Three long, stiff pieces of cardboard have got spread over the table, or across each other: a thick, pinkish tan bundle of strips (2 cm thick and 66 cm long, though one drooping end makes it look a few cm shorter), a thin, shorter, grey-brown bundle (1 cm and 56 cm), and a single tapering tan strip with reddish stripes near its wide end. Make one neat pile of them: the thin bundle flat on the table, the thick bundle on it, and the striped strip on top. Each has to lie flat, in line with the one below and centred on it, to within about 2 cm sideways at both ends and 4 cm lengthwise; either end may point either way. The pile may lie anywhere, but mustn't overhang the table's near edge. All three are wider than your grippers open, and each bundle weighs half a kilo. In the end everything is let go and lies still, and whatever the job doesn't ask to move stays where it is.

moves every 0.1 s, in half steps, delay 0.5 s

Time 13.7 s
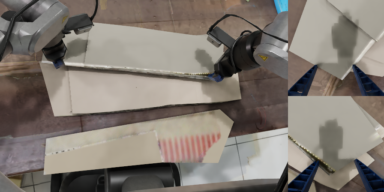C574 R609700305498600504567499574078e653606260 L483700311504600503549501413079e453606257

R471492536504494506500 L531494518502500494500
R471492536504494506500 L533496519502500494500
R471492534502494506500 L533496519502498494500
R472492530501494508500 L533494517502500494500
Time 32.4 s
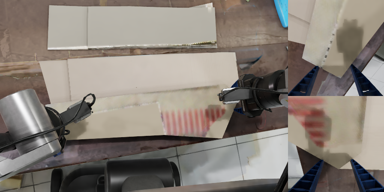C574 R622700280498600499487501599060e668599244 L483700256503600504553501415071e433599224

R474498524501500508500 L519494536502502494500
R474498524500500506500 L521496536502502494500
R473496518500500506500 L520496526502502494500
R475496518502500506500 L520496528502502494500
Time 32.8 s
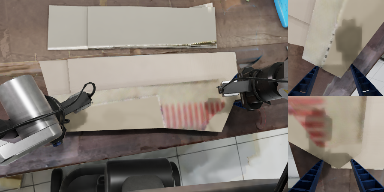C574 R622700285499600499488501599060e666601246 L483701262503600503552501415071e434601227

R474496522502500506500 L520496532502502494500
R474496528500500506500 L519496536502502494500
R474498528499500508500 L519496536502502494500
R474498528501500508500 L521496538502502494500
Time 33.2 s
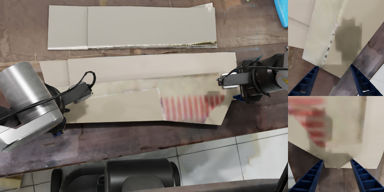C574 R622700290498600499489501599060e665603248 L483701267503600503552501415071e435603230

R474498528502500506500 L521498538
R474496528 L519498536
R473496518500498506500 L520496524
R475500518500500506500 L520498524
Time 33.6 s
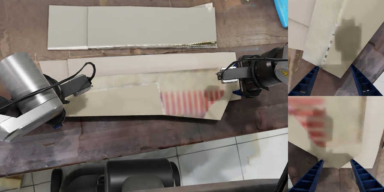C574 R622700294498600499489501599060e663604250 L483701272504600504551501414071e437604232

R474504522500500506500 L520502532502504496500
R474504524502500506500 L519502536502504496500
R474504522502500506500 L520502530500502494500
R473506516500498506500 L521506520500502494500
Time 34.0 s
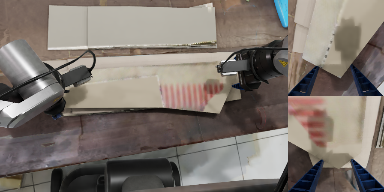C574 R622701299498600499490500599060e661605252 L483701278504600504551501414071e438606235

R473508510500498506500 L521508514
R474510504500498506500 L521510508
R474512502502500506500 L521510508
R482506501502500506514 L514506505502502494514
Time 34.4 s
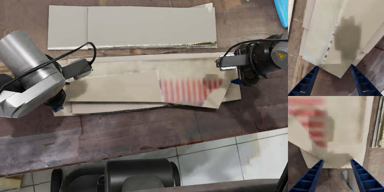C574 R622702303498600499491500600060e659606254 L483702283504600504550501414071e440607238

R490502499500498506507 L506502502
R496498502 L498498500500500496496
R504498504 L494498502500500498495
R508496505 L492496499
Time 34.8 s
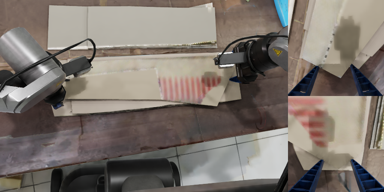C574 R622704304498600499490501600060e657607255 L483704284504600503550501414071e441609239

R510496503 L488496497
R510496503 L490494499
R508496503 L492494499
R508494503 L492494499
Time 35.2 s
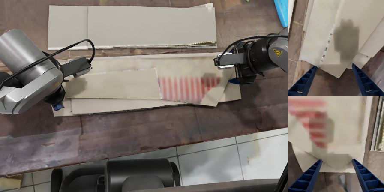C574 R622705304496600499489500599068e657608255 L483705285506600504550501413080e441609238

R506494502 L492496497
R504496502 L498496500
R504488502 L498486498
R506476502 L494476498
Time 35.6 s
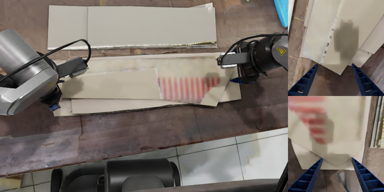C574 R624705305495600499489500599068e658607254 L481705284506600504549500413078e440607237

R506476502 L492478499
R500486504 L498490500
R496494504
R496496504
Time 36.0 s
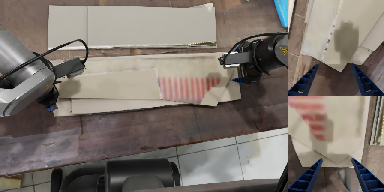C574 R625704305495600499489500599068e659606254 L479704284507600504549500413078e439606236

R496496504
R496496502
R496496502
R496498502
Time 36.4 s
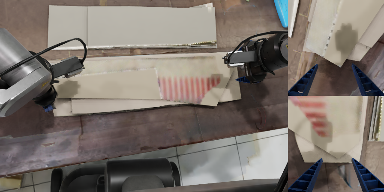C574 R627701305495600499490500599068e660605253 L478701283507600504549500413078e438604236

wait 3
R500500494500508500500 L498500496500498500505
R503498488500516500500 L496498494500498500505
R512500479500524500510 L495498492500496500507
R514502473500528502510 L495500490500494500505
R512502477500520500505 L497500490
R510502479500520500507 L497500492502498500505
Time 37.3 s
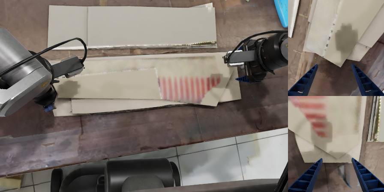C574 R626700305495600500491500600068e660604253 L479701283507600504550500413079e438604235

R508502479502522502507 L495500492502496500500
R512504477500522500500 L495500492
R509504485500514500500 L496500496
R507502488500512500508 L496500496500498500500
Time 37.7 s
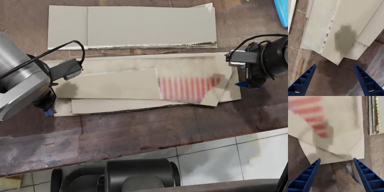C574 R628700301494600500508500600077e663603250 L478701281507600504552500415087e437603234

R509502485500516500508 L496500496
R507502484500514500500 L496500496500498500500
R507502484500514500500 L496500494502496500500
R507502488500512500500 L496500496
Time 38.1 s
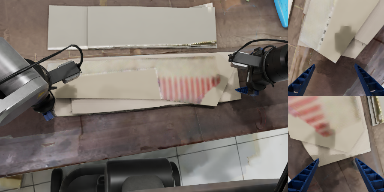C574 R629700297494600502524500597083e665602247 L477701279507600504554500416091e436602233

R507502488500510500507 L498500496500500502508
R507502488500510500507 L498500498500498502508
R507502488500510500500 L498500498500498500505
R507502490500510500500 L498500498
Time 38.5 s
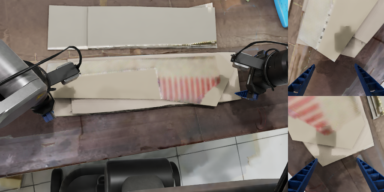C574 R630700295493600503534500594091e667601245 L477701278507600504555500417091e436601232

R505502490500510500500 L498500496
R505502490500510500500 L498500496
R507502488500510500500 L496500496502498500500
R507502492502506500500
